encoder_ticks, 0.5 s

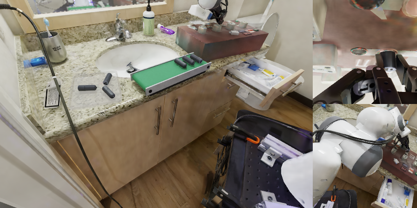R joints -49 45 2 -76 -56 121 104, 680 413 110, 60 -39 -69, 55 84 0, 21. Camera -309 314 354, 65 30 -70, 45 -89 4
1490,2565,2068,1186,1407,3419,3233,21

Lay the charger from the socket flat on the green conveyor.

1490,2525,2070,1180,1427,3403,3198,0
